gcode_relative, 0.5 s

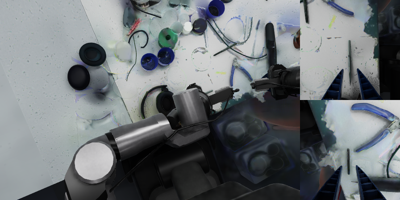R 233 -398 39, 1 0 -100, 98 -18 0, 29. L 269 -121 61, 2 -41 -91, -100 -5 0, 29. Camera 357 104 843, -4 -7 -100, -34 -94 7

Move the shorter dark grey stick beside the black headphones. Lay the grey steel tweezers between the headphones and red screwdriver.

T1 G91 G1 X0.5 Y0.3 Z-10.4 A0.1 B-0.1 C0.0 S30.0
T2 G91 G1 X0.0 Y-0.6 Z-26.2 A0.0 B0.0 C0.0 S30.4
